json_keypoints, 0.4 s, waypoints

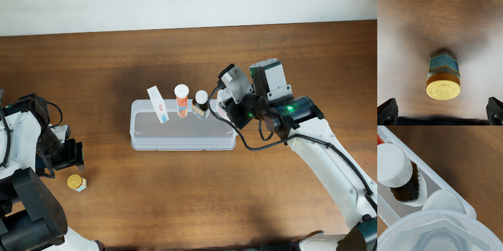R 379 -81 188, 47 41 -78, 66 -76 0, 35. L 251 348 88, -25 -6 -97, 21 -98 1, 73. Camera 42 34 909, 36 -2 -93, -5 -100 0
{"right": {"points": [322.3, -130.5, 281.2, 361.1, -60.7, 187.6, 397.0, -102.0, 187.6]}, "left": {"points": [282.0, 355.1, 203.4, 261.2, 302.1, 88.0, 241.8, 393.5, 87.3]}}

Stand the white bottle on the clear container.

{"right": {"points": [322.5, -129.4, 271.4, 363.3, -61.8, 177.9, 395.1, -98.5, 177.8]}, "left": {"points": [269.5, 348.0, 176.7, 243.1, 297.9, 61.2, 232.5, 389.9, 60.8]}}
